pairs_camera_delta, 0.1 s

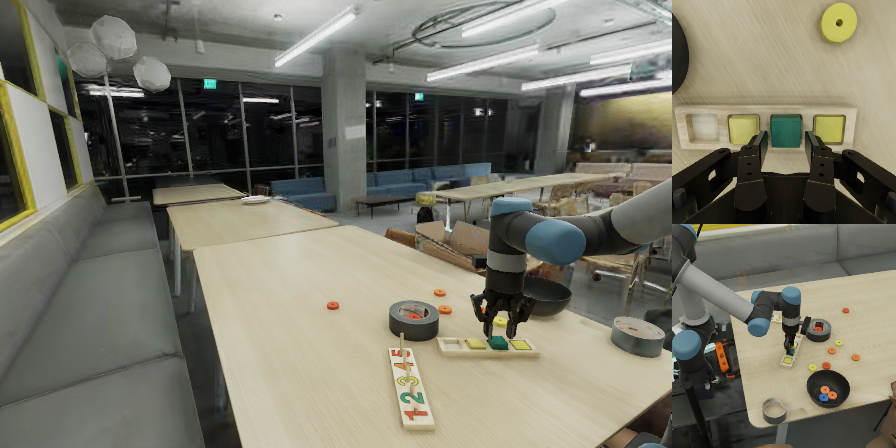R 374 244 748, 3 97 23, 100 -1 -7, 38. Camera 477, -3 -97 -24

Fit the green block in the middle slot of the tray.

position x=-1 y=-19 z=-2 rotation rx=+0.3 ry=-0.1 rz=+0.2 grip=+40
